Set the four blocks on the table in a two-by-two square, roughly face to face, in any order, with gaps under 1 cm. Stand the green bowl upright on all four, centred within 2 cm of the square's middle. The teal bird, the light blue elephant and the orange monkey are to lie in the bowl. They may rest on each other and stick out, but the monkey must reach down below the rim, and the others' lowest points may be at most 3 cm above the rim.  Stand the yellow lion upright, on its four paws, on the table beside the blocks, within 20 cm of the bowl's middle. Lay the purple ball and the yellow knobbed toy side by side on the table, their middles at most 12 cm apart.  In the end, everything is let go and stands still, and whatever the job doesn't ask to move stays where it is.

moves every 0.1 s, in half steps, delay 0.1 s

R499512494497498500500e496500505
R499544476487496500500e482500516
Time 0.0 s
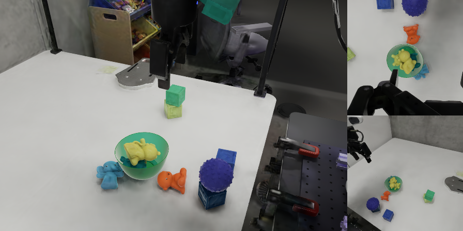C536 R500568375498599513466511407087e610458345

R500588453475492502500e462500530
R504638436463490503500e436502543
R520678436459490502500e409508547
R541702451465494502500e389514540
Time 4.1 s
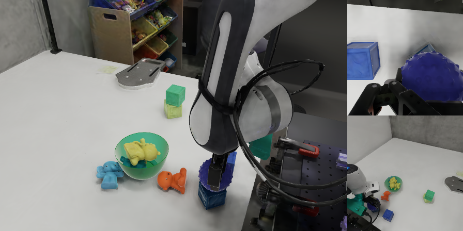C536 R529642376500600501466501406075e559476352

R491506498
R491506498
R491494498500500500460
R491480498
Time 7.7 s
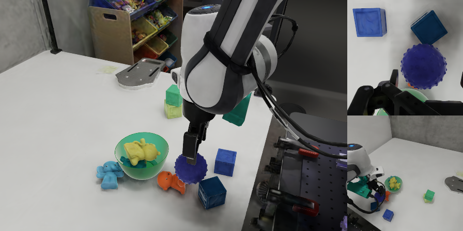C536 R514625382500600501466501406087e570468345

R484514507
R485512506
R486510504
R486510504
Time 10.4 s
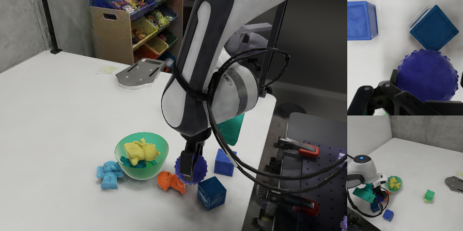C536 R513641382500600496467497406087e556478349

R494518508507498501500
R495516506507498501500
R496514507507500501483
R498514509507500501483
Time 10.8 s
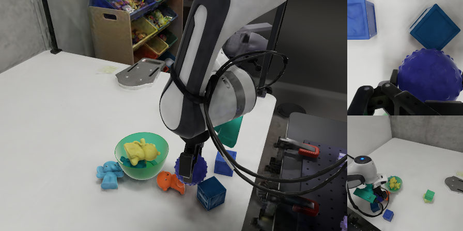C536 R513641382500600497467497406086e555479349

R498514509506500499485
R503512505504500498495
R505512504501500498495
R505510504501500498495
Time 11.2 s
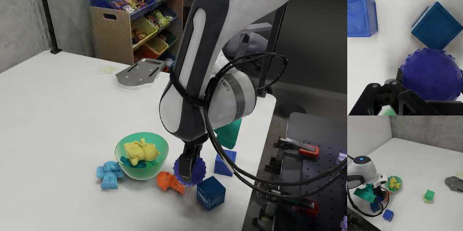C536 R512641382499600498467498406075e555479349

R505510504
R505510504
R505510504
R505510504
R505498504501500498460
R505486504
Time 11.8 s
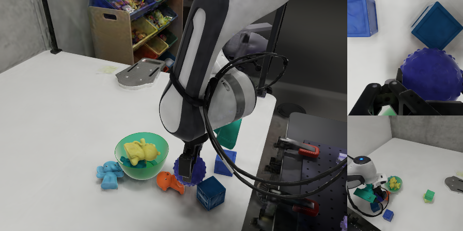C536 R512641382499600498467498406075e555479349

R505462504
R505436504
R506440502
R511448491
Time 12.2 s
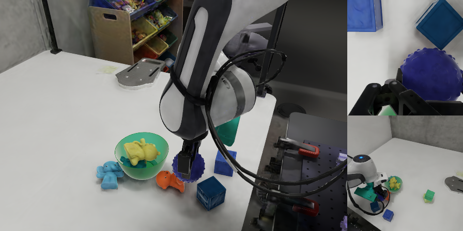C536 R511639385499600501469501405075e556479347

R515462482494504498490
R518472481495504496490
R520478483495504496490
R517480483495504496490
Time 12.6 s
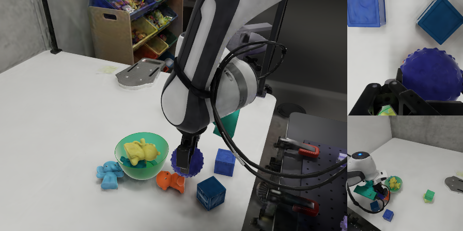C536 R511636385499600502469501405075e559476346

R513480485494504498490
R509484489
R504488495
R501496498
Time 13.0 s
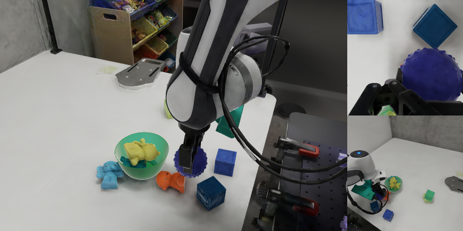C536 R513633383500600499467499406075e561474346

hold
R499504502
R497506503
R497506503
R497506503
R497506503
R497506503
R497506503
R497506503
R496504502
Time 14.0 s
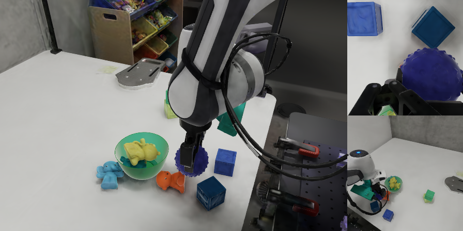C536 R513633383500600499467499406075e562474346

R494502501
R494502501
R494500501
hold
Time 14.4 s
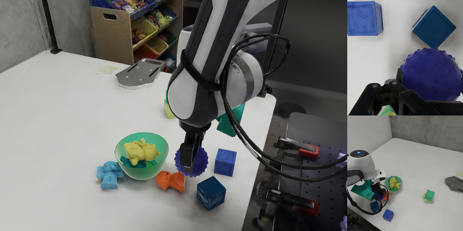C536 R513634383500600499467499406075e561474346

hold
hold
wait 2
R482504477502494501490
R465508455502488501490
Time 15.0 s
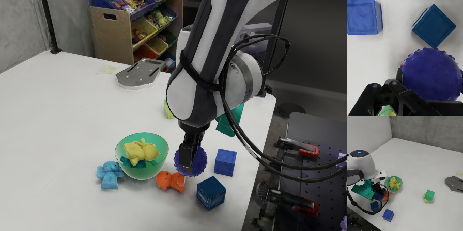C536 R512634383500600499467499405075e561474345

R448510438502484501490
R441514430502482501490
R440516432503482500490
R440518434501482498490
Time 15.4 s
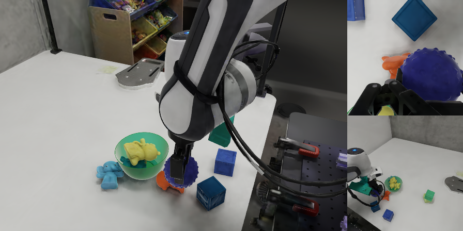C536 R504635372499600499476499403075e559476341

R440518437501482498490
R439518436501482498490
R439516436501482498490
R440516434500482497490
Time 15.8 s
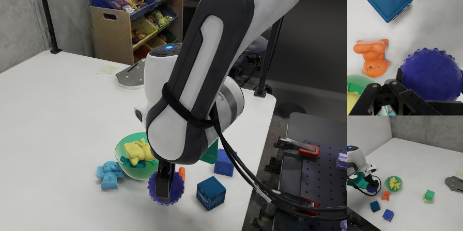C536 R495637361499600500486499401075e556479336

R439516433500482497490
R439516433500482497490
R437518435501482498490
R437518435500482500490
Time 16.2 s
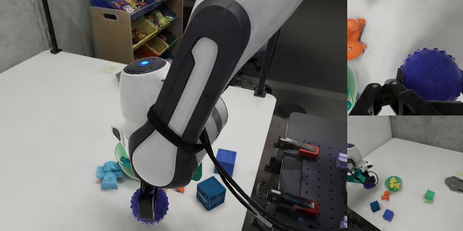C536 R487638352499600499495499400075e554482332

R456516456500488500490
R461522462501488498490
R466526469500490497490
R466526469500490497490
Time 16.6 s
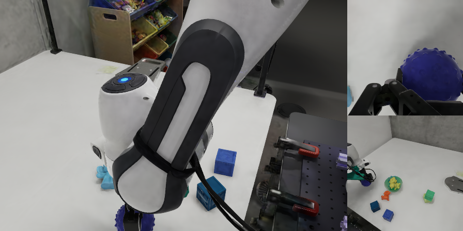C536 R480641343499600499503499400075e551487328

R474530478500494497490
R483532489
R493532496
R494528501
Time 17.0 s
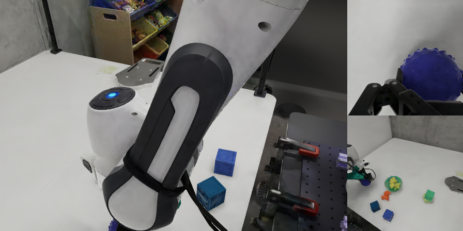C536 R477645340500600500506500400075e548491326

R494522501
R492520501
R490518502
R490518502
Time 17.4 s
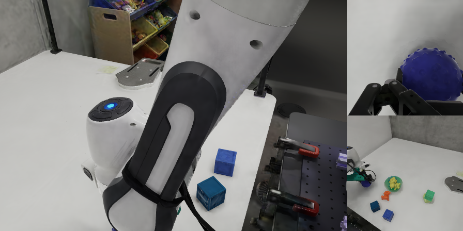C536 R478649340501600500507500400075e546494326

R489512504
R489506504
R487502503
R489500501
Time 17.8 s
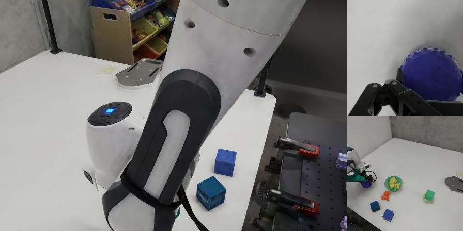C536 R478651340502600500507500400075e545495326

R489498501
R490498502
R490498502
R494500501
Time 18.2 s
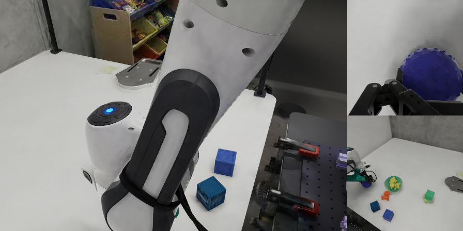C536 R477651340501600500506500400075e545495326

R497500500
hold
hold
hold
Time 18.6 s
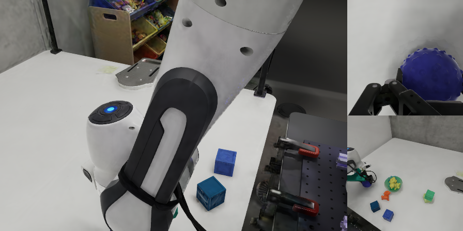C536 R477651340500600499505499400075e545495326

hold
R502500501500498500514
R502500501500498500513
R502500501500498500513
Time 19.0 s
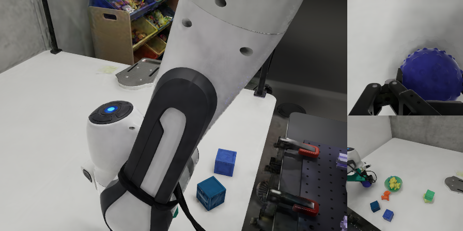C536 R477651340500600499506499400079e545495326

R502500501500500500508
hold
hold
hold
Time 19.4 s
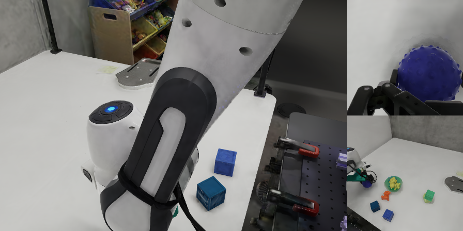C536 R477651340500600499506499400087e545495327

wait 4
R501490498
R503482500
R503470500
R503456500
R503442500
R507432501
R516422500500504497489
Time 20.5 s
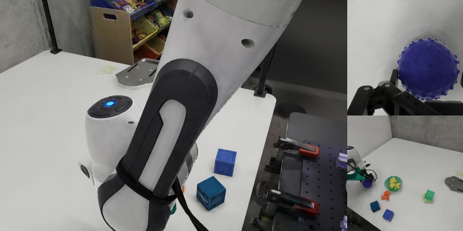C536 R474647341497600499506499400087e547493327

R524418499501506496489
R544422510501518493491
R561430520501530493500
R581448534499540492500
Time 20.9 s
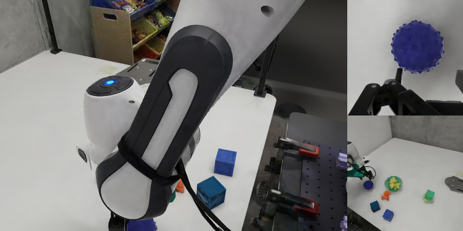C536 R475638342496600499500499400076e551487327

R593462541499544492500
R599474544498548493500
R599482544498550496500
R596486544500552497500
